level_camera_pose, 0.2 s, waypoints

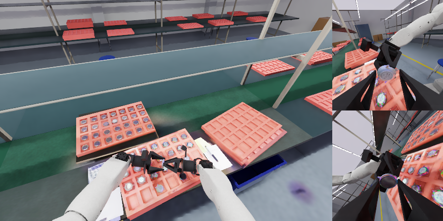R 6 729 385, -100 -4 8, 1 81 58, 42. L -11 730 385, 100 6 -8, -9 14 -99, 56. Base. Camera 948, 1 68 74, 100 -1 0
R501682346400496508501581558042 L497682346600506492491514401056 B500500500

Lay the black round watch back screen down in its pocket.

R501682346400496508501581558031 L497682346600506492491514401055
